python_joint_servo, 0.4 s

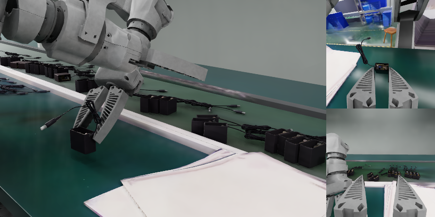R joints -128 3 8 -164 5 -17 6, 342 -248 184, 93 3 -36, 3 -100 0, 119. L joints -29 8 117 -64 -37 -39 -72, 244 -109 49, -67 -25 -70, -23 96 -13, 51. Camera -120 -776 303, 61 74 -26, 77 -64 0
right.servo_j([-2.237, 0.044, 0.133, -2.866, 0.087, -0.301, 0.103])
right.gripper.move(0.119)
left.servo_j([-0.505, 0.141, 2.048, -1.122, -0.649, -0.675, -1.265])
left.gripper.move(0.051)

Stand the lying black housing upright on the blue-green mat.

left.servo_j([-0.537, 0.087, 2.157, -1.073, -0.713, -0.734, -1.212])
left.gripper.move(0.036)
